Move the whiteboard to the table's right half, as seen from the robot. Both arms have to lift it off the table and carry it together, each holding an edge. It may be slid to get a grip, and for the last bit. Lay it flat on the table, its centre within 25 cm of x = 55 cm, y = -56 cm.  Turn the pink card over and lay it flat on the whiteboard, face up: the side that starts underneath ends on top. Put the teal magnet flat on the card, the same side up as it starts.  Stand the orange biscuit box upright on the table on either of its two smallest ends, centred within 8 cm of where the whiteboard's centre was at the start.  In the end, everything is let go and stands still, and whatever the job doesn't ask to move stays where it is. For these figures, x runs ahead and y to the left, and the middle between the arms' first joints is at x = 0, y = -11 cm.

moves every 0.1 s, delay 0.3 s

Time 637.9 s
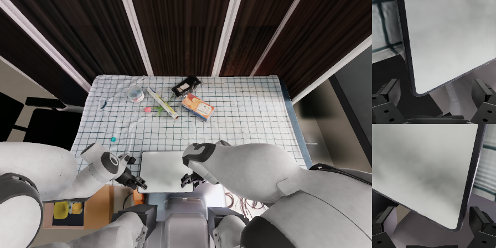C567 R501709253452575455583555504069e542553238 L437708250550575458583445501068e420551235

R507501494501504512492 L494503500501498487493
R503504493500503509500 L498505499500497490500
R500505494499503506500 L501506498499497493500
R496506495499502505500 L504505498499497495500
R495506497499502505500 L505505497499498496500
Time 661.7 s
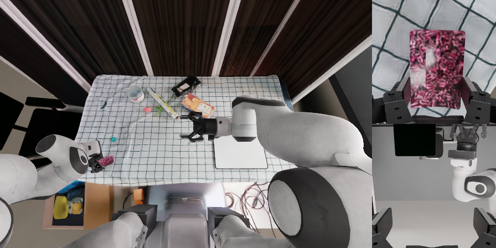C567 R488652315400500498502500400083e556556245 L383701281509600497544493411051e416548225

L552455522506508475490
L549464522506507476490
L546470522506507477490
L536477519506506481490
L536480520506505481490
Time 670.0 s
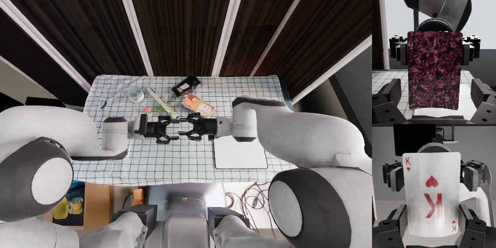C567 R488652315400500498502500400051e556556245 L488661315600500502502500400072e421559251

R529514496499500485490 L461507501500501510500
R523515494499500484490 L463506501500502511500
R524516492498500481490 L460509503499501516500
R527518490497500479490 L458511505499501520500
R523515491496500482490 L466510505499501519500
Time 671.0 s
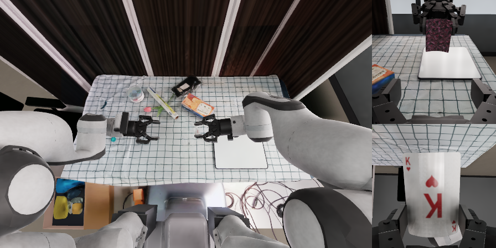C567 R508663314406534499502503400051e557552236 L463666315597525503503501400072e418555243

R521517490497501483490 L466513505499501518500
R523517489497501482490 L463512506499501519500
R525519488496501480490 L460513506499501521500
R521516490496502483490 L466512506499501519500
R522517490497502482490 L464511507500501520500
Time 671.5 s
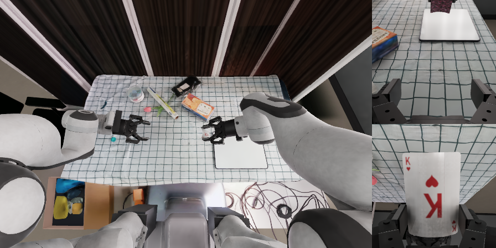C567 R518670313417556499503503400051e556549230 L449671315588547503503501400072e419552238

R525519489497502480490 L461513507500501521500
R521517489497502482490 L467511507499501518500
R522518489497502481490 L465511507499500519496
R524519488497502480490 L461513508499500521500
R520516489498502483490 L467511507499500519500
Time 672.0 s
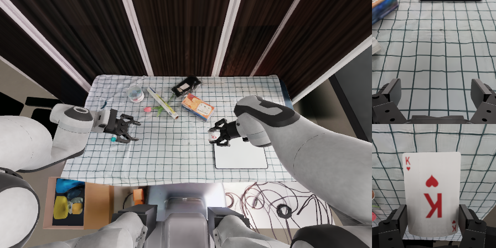C567 R528677311433575500503502400051e555548227 L435676316575567502502501400072e419550234

R521518489498502482490 L465511507499501520500
R523520488498502480490 L462512507499501521500
R519517489498502483490 L468511507500501518500
R519518489498502482490 L465511507500500519500
R522520489498502480490 L461513506500500521500
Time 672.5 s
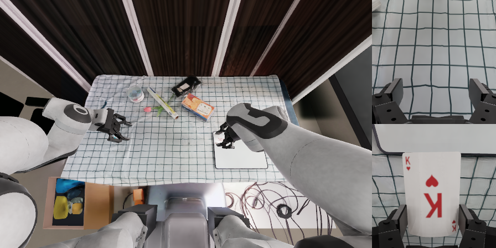C567 R538684310453588500503502400051e554547225 L421680317557582501502500400068e420550233

R519517490498502483490 L467511505500500518500
R520520489498502482490 L465513504500500519500
R522523489498502480490 L462515504499501521500
R519521491498502483490 L468515503499500518500
R515530492498503487490 L468520503499500518500
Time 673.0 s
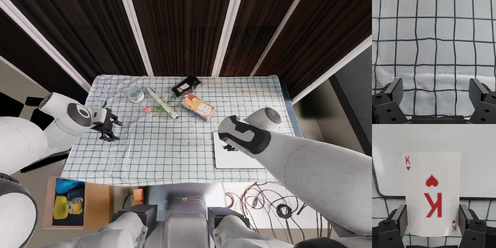C567 R548689308476597500503501400051e554547225 L407683319536593502502501400068e420550233

R514539493498503489490 L466526503499500518500
R512539495498503491490 L470527503499500516500
R507541496498503495490 L475537501499501513500
R503540497498502498490 L479545500499501511500
R501539498498502499490 L480553498499501511500
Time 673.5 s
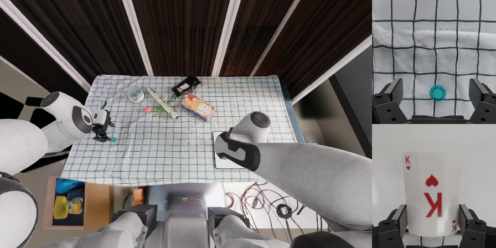C567 R555695306496600502504502400051e554548227 L394686318514599501502501400068e420550234

R501533499497502499490 L486558499499501508500
R501529499497502499490 L491559501498501506500
R501521501498502499490 L495548504498501504500
R501515503498502499490 L498536506
R502512503498502499529 L500522510
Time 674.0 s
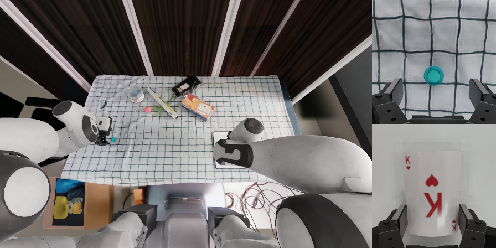C567 R556705304499600502503502400051e554552236 L387699316503600501503501400068e418554241

R502510503498502499529 L500512512
R502510502498502499529 L500508513
R502511501498502499522 L500507512
R501511501498502499511 L500508510
R500509501 L501509509
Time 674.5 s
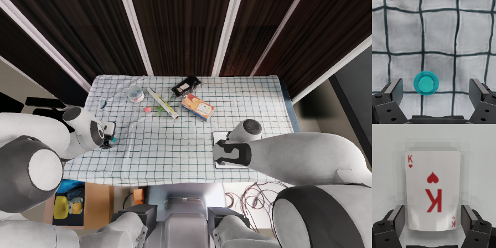C567 R556707305499600501504502400064e555553239 L386708314501600499502499400068e417558249

R500506501 L501509508
R500502501 L500508506
L499507504
R500497500 L499504502
R500496500
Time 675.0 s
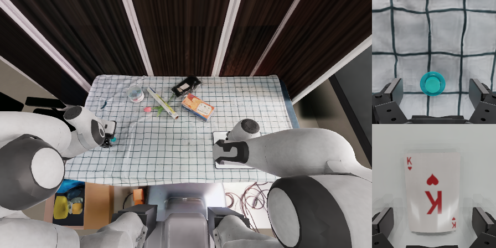C567 R557710305500600499502499400080e554554242 L387709316500600500501500400068e417559250

R500496499 L499497500
R500494499 L500496499
R500492498 L500496499
R500478498 L500496498
R500467498 L500496498
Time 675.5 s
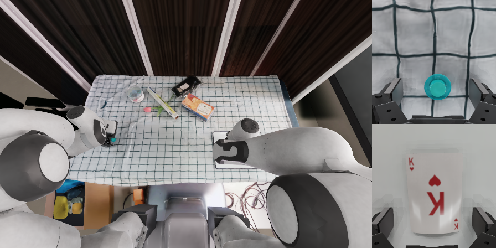C567 R557711305500600499502499400080e554555242 L386711318500600499502499400068e417561252

R500459497 L500496498
R500458496 L500496498
R500463494 L500496498
R499470491 L500497498
R499477489 L500497497
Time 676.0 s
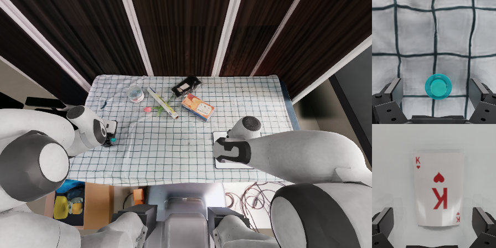C567 R557705307500600500502500400080e554553238 L386711318500600499502499400068e417560252

R499482488 L501498497
R499484488 L501499496
R499485488 L501500495
R499485489 L501500496
R499484489 L500500497
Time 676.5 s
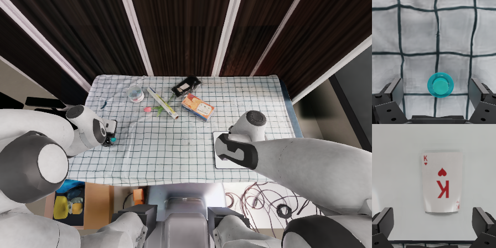C567 R557696308500600501502501400080e554549230 L386710318499600500502500400068e417560252

R499486489
R499489489
R499492489
R499494488
R499495488
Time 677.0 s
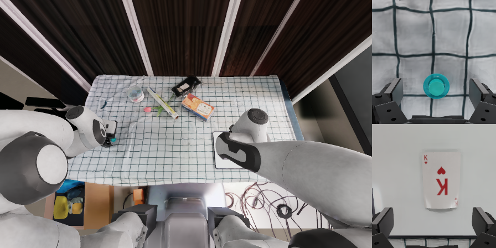C567 R557693308500600501502501400080e554548226 L386710317500600500502500400068e417560251

R500495490
R500496493
R500497497
hold
hold
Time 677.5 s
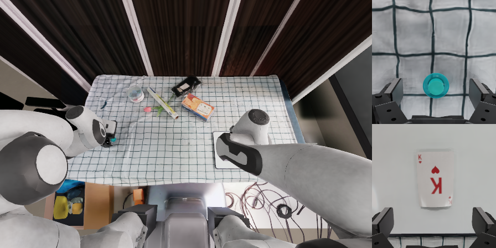C567 R557692305500600500502500400080e554547224 L386710317500600500502500400068e417560251

R500502502
R500502502
R500502502
R500502502
R500502502
R500502502
R500502502
R500502502
R500502502 L500501501
R500502502 L500502500
R500502502 L500503500
R500502502 L500504500
R500502502 L500504501
R500501502 L500504501
L500504501500500500460
L500504501500500500460
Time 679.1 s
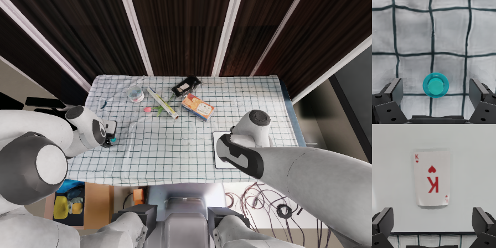C567 R556691305500600500502500400080e554547222 L386710317500600500502500400068e417560251

L500504501500500500460
L500504501500500500460
L501504501500500500466
L501504501500500500473
L501504501500500500473
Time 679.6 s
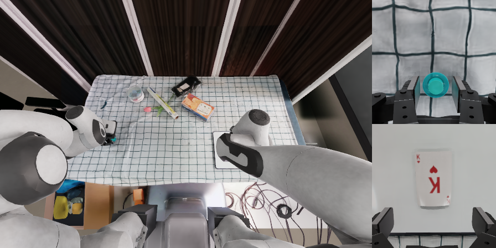C567 R557691305500600500502500400080e554547223 L386710317500600500502500400031e417560251

L500504501500500500473
L500504501
L500504501
L500504501
L500504501
L506490501
L512476502
L512475502
L524468505
L532464508
L540462509
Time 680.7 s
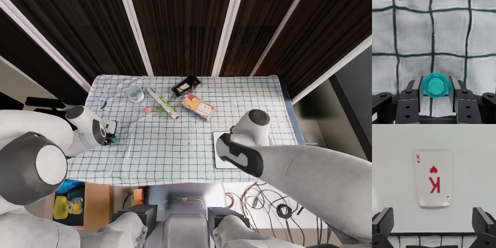C567 R557691305500600500502500400080e554547223 L387710317500600499502499400027e417559250

L533467506
R502500500 L535469504
R503499500 L536471503
R504499500 L540471502
R505499500 L532475500
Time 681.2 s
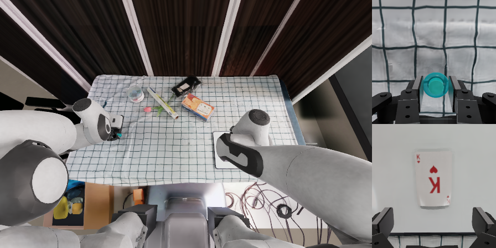C567 R557691305500600500502500400080e554547223 L398702322500600499501499400027e422556246

R511499501500499500494 L535476498
R518498501500498500494 L538477496
R524497502500498500494 L543477495
R521497502 L534480494
R527497503500497500489 L536481491
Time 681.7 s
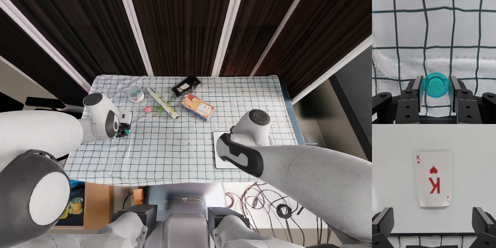C567 R557691305500600500502500400077e554547223 L411697325500600499501499400027e425554243

R532496503500496500489 L537483488
R538496504500496500490 L542485486
R532497503499497500500 L534485486
R534497503499497500488 L536486484
R536497504499496500488 L537486483
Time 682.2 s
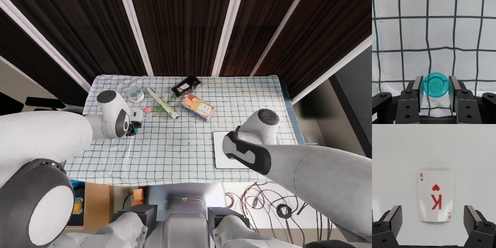C567 R565690306500600501504501400063e555547223 L425695326500600499502499400027e429553241

R541498505499495500489 L542486482
R535499504498496500500 L534487484
R536500504498496500489 L536487484
R537501505498496501489 L536487484
R541501506498495501490 L540487484
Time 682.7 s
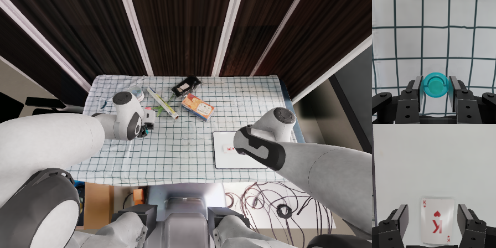C567 R577688307500600502508502400051e558547223 L440695324500600499502499400027e432553240

R534501505498497501500 L532487485
R535501506499497501488 L534487486
R536501506499497501488 L535487486
R539500506499496501489 L540487486
R532501505499497501500 L532487489
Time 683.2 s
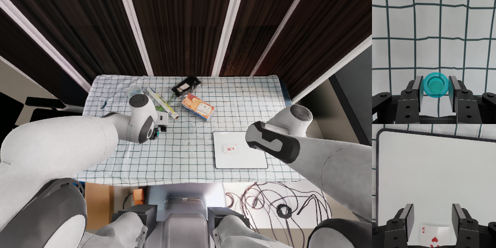C567 R590687309501600501512501401040e560548225 L455695321500600499502499400027e436553239

R534500506499497502489 L534487490
R535501506499497502489 L536487492
R539500507499496502490 L540487492
R532501506499497502500 L533489494
R533501507499497503488 L535490494
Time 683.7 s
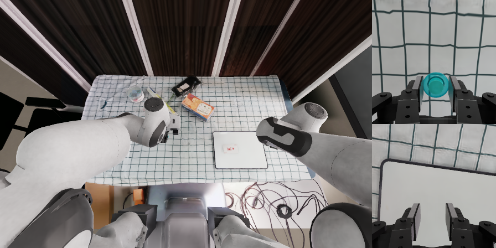C567 R602685310502600501517500401023e563549228 L469694317501600499502499400027e439553238

R534501507500497503488 L537492494
R538500508500497503489 L542494494
R532501507500498503500 L534496496
R527501506500498503495 L537498496
R522502507500498503495 L538498497
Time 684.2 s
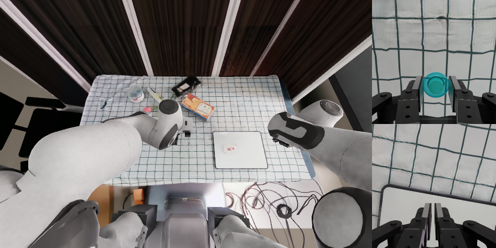C567 R615684311502600500521499402006e566550231 L483692314501600500502500400027e443553237

R520502507500498503495 L543498496
R515502506500499503500 L535497498
R510502505 L538497497
R505502504 L539497497
R502502503 L543497496
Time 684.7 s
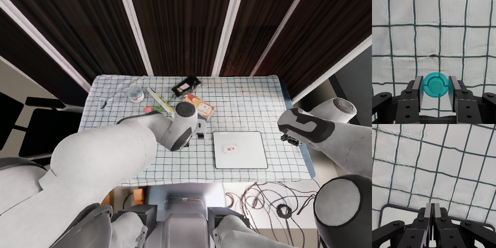C567 R625683313502600500524499403002e569552234 L498692312501600500502500400027e447554238

R501502503 L535497498
R502502502 L538497497
R502502502 L540497497
R502501501 L544497497
L536497498
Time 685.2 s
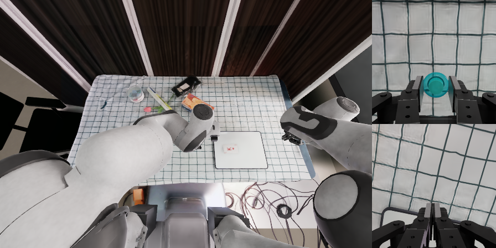C567 R626684313501600500524499403002e570553235 L513692310501600499502499400026e452557240

L539498498
L540500498
L545501498
L536500499
L538503499
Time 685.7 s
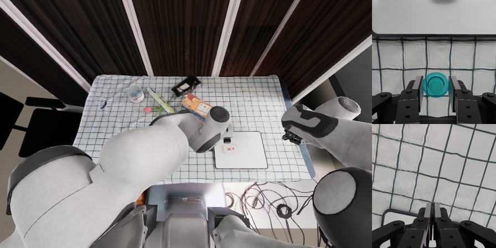C567 R627684314500600500524500403002e570554236 L527693307501600499502499400026e458560243

L540506499
L544509499
L535507500
L537510500
L535512501
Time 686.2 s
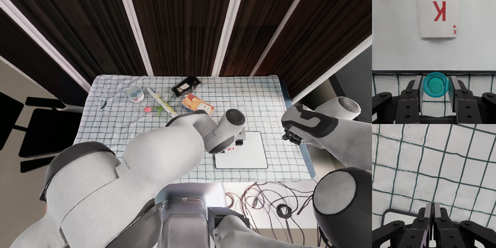C567 R627684314500600500524500403002e570554236 L541695306501600499502499400026e464565245

L534511502
L532510503
L524506503
L519505504
L514504504
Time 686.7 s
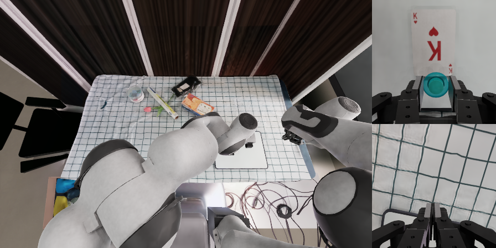C567 R627684314500600500524500403002e570554236 L553701304501600498502498400026e472572248

L512503504
L511502504
L511502503
L510501503
L508501503503500502490
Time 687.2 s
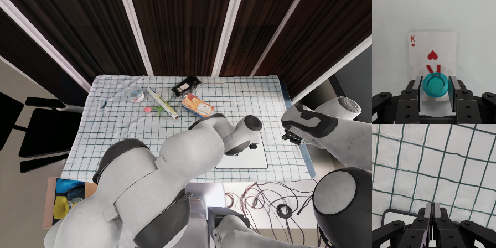C567 R627684314500600500524500403002e570554236 L559705304501600498502498400026e476578250

L506502504503500502490
L504500504503500501490
L504497505
L503497505
L503497505
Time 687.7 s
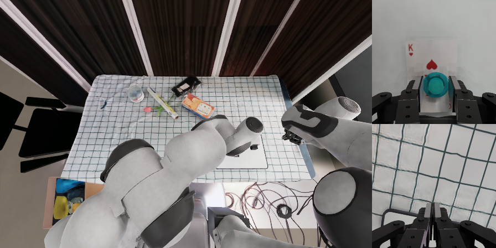C567 R627684314500600500524500403002e570554236 L561708304501600498502498400026e477580251

L503497505
L503497505
L504497504
L504497502
L503497501
L502498500
hold
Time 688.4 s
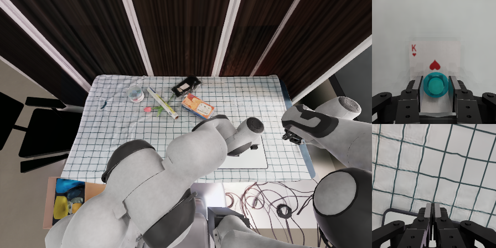C567 R627684314500600500524500403002e570553236 L561708305500600500502500400026e478581251

hold
hold
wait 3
L499500499499500500526
L499500499499500500526
L499500499499500500526
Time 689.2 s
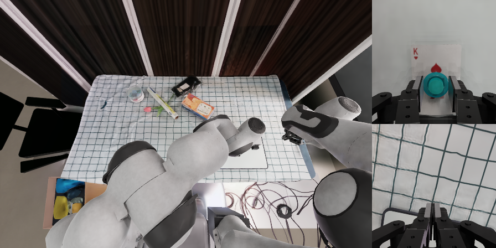C567 R626684314500600500524500403002e570553236 L562707305500600501502501400026e479581250

L499500499499500500517
L499500499499500500505
hold
hold
hold
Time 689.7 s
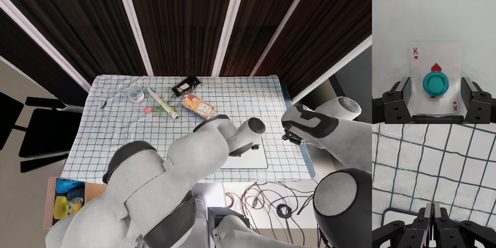C567 R626684314500600500524500403002e570553236 L562707305500600501502501400052e479581250

hold
hold
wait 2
L500487500
L500475500
L496461504501498499500
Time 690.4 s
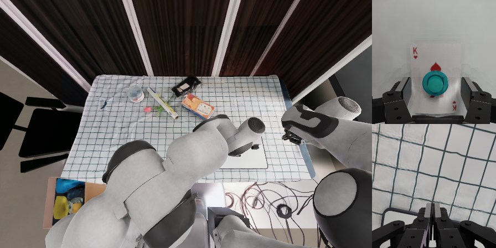C567 R626684314500600500524500403002e570553236 L562707305500600500502500400052e478580250

L491449507502495498500
L489453507502495497500
R498500501 L479462511502488494488
R496501503500499500499 L469474514502482492488
R487501510500496503499 L461483519503477489482
R479501517499493505499 L456486523503474487492
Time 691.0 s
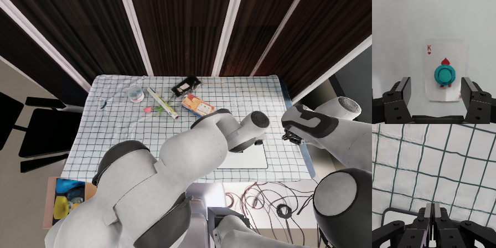C567 R626684314500600500524500403002e570553236 L562697309502600502505502400052e475576249

R469501525499490508499 L458487521503476487485
R465501531498488510499 L461486518502478488491
R466501534498487510499 L467485514502480489492
R467503537499487510499 L471484511502481490491
R468506538499487511499 L473484511501482490492
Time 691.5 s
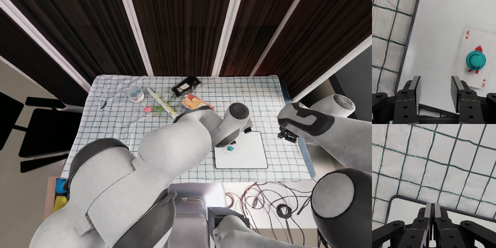C567 R619684317495600499530501405002e569554237 L551692319514599507530503405028e468570249

R468509539498487511499 L473485511501482490492
R477510532498489509499 L477486508501486492500
R477510533499489509499 L477487508501486491492
R474509534499489510499 L477486508500485490492
R470508537499488511499 L476486510500484489493
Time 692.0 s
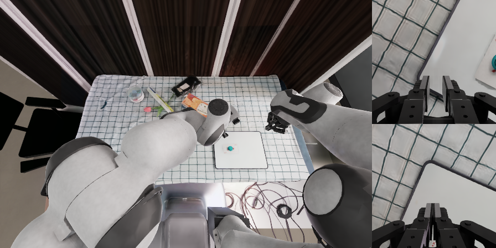C567 R604682327484599497544505410002e568555240 L542690326523597513549500413016e462566249

R476507532500490510499 L478487507500488492500
R475507534500490510499 L475490509500488492493
R473508535501489511499 L475492511500488491493
R469508537501488512499 L473493513500487490493
R475508533501490510499 L475495510501489492500
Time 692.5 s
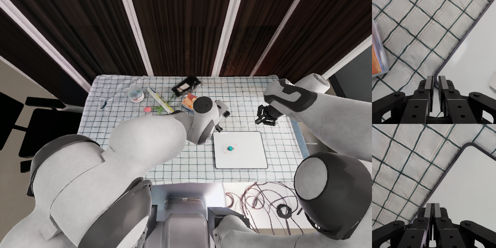C567 R593683336474596495554510416002e569559246 L535688332531594516563493423007e457565250

R474508534501490510499 L473501512501489492500
R473508535501489511499 L472507515500488492500
R469507537502488512499 L471513518500487491499
R476507533501490510499 L475514516500489493499
R475509534502491511499 L479516515500491494499
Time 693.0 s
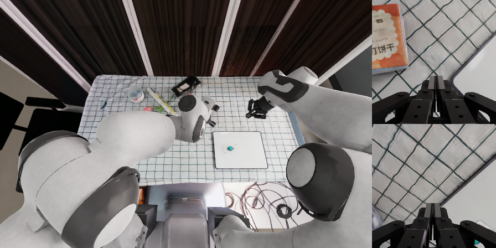C567 R581683346465593493562517424002e570563252 L528687338538590520573484433002e451564253

R473511535502491511499 L483516512500492494499
R469512537503490512499 L486515512500492494499
R476511532502491510499 L489512510500494495499
R475513533502491510499 L492508507501496497499
R474515534503491511499 L496505505501497499499
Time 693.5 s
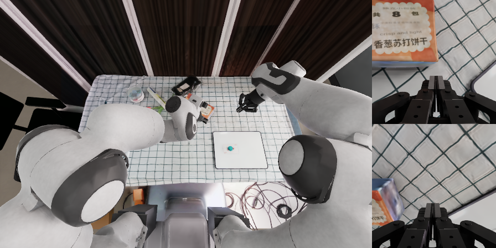C567 R569684355456589490568526432002e570569259 L520691343543587524578476443002e444567259

R470516537503491512499 L499502503
R476515532503493510499 L501500502
R475517532503493510499 L501500502
R476518531503493509499 L501500502
R476518530503493509499 L500501502
